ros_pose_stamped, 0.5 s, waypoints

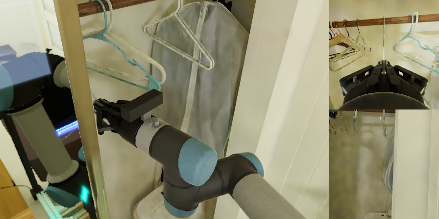R 525 74 861, 99 14 0, 14 -99 -1, 7. Camera 31 297 1202, 63 -54 -56, -65 -76 0
pose: {position: {x: 0.5249, y: 0.0736, z: 0.8607}, orientation: {x: -0.704, y: -0.047, z: -0.706, w: 0.052}}
gripper: {position: 0.0068}

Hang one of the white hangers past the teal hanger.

pose: {position: {x: 0.5034, y: 0.0701, z: 0.8596}, orientation: {x: -0.705, y: -0.047, z: -0.706, w: 0.052}}
gripper: {position: 0.0297}
